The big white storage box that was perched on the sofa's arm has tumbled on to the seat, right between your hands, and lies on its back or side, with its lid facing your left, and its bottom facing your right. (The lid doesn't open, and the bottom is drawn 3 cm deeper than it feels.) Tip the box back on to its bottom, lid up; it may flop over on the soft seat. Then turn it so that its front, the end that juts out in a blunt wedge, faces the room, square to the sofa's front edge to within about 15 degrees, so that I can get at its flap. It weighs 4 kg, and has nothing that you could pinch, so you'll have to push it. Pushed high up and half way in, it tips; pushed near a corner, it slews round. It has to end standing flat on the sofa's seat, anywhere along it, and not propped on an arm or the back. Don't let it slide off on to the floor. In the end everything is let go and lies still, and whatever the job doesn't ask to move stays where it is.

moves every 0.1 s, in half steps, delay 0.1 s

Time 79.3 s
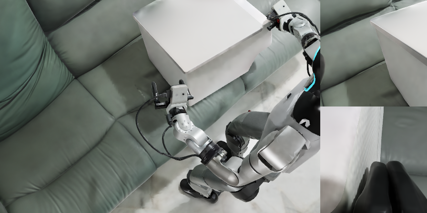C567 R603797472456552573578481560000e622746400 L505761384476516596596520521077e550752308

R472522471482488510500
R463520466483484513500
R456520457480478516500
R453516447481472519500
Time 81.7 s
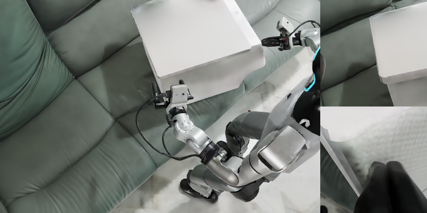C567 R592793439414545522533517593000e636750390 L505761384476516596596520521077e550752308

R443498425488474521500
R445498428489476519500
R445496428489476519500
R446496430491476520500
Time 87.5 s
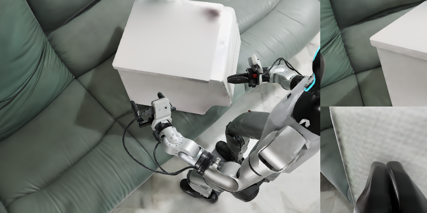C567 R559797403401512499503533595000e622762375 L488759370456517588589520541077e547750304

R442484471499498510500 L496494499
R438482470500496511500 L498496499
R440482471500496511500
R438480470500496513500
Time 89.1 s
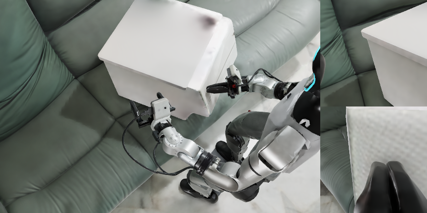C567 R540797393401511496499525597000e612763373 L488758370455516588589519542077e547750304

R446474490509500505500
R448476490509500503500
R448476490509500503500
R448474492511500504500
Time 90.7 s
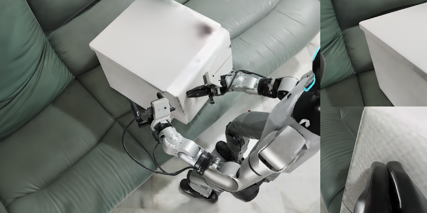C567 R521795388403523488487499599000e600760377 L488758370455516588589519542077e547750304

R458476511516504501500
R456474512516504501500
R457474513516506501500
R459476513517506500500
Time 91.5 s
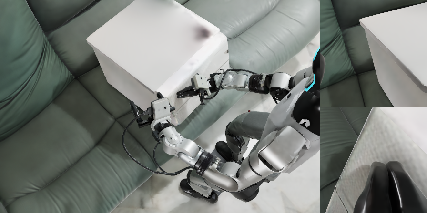C567 R513795387406532487482485597000e593757379 L488758370455516588589519542077e547750304

R461476516519506500500
R461476516520504498500
R465480515527502497500
R470482513532500492500
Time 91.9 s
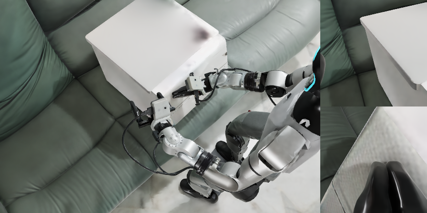C567 R509794386408536488479478595000e589754379 L488758370455516588589519542077e547750304

R483494507534496493500
R491502501534494495500
R505496498528494504500
R517488493526494509500
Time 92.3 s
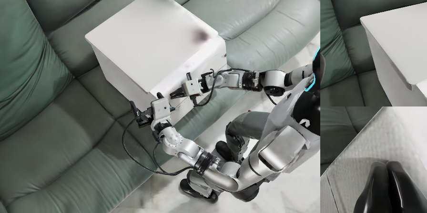C567 R508795386410542490473463589000e589754379 L488758370455516588589519542077e547750304

R537472502519500517500
R542452506512502525500
R534440506507504530500
R533438516503506527540
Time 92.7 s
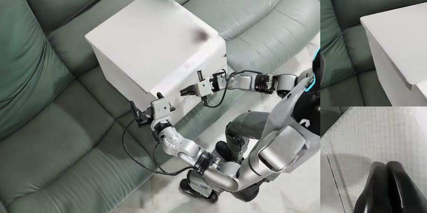C567 R518795390408538497478453585000e601759379 L488758370455516588589519542077e547750304

R538440524502510524540
R548442532500512523540
R527450520499508521540
R528450523500510519534
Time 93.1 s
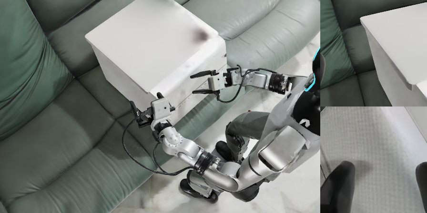C567 R527789396404529504488448584051e612762378 L488758370455516588589519542077e547750304

R538450526500512517519
R548448534500514517505
R531454526499510515500
R524458521499508515500
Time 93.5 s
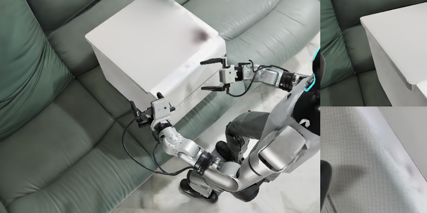C567 R535784401403523511497445584077e620762377 L488758370455516588589519542077e547750304

R524464515498508512500
R524468515499508510500
R519470511499506510500
R515476512499506508500
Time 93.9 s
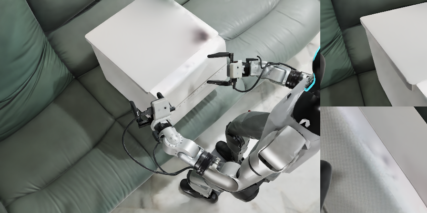C567 R540779405403519515502444583077e625761377 L488758370455516588589519542077e547750304

R513480507497504508500
R509480505497504508500
R509482505497504508500
R509482503497504508500
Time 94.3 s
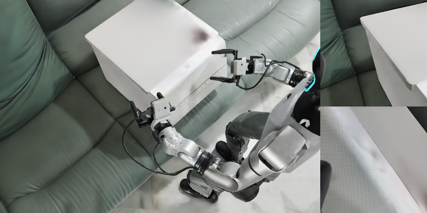C567 R543777407403517518505444582077e627760377 L488758370455516588589519542077e547750304

R509482503497504508500
R506484502497502508500
R500486500498502506500
R499490497496500505500
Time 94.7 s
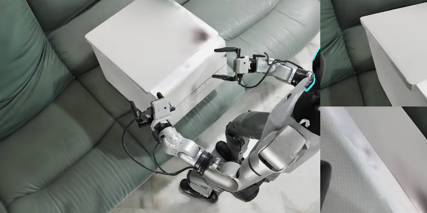C567 R544776408403516519507443582077e628760376 L488758370455516588589519542077e547750304

R499492497
R498494495
R498494495
R498496495
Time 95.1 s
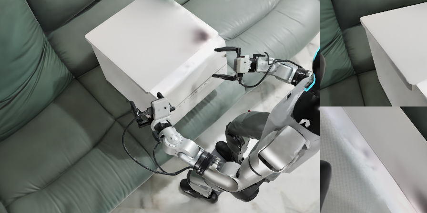C567 R544775408403515519508444582077e628760376 L488758370455516588589519542077e547750304

R499496497
hold
hold
hold
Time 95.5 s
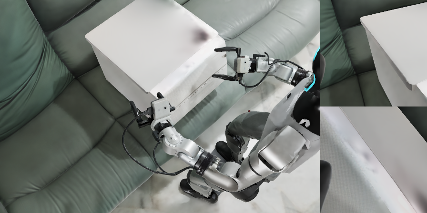C567 R544775408403514519508445583077e628760376 L488758370455516588589519542077e547750304

hold
hold
hold
hold
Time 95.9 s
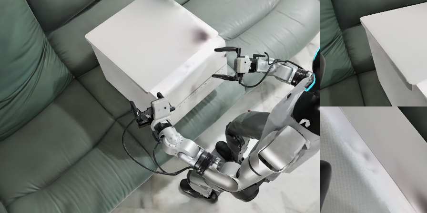C567 R544775408403514519508445583077e628760376 L488758370455516588589519542077e547750304

hold
hold
hold
hold
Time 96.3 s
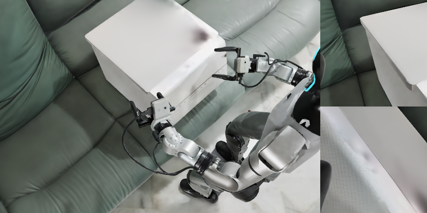C567 R544775408403514519508445583077e628760376 L488758370455516588589519542077e547750304

hold
hold
hold
hold
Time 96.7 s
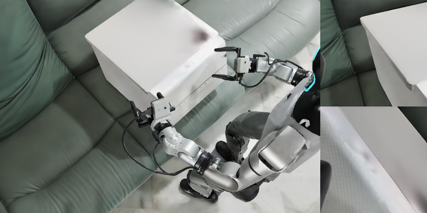C567 R544775408403514519508445583077e628760376 L488758370455516588589519542077e547750304

done
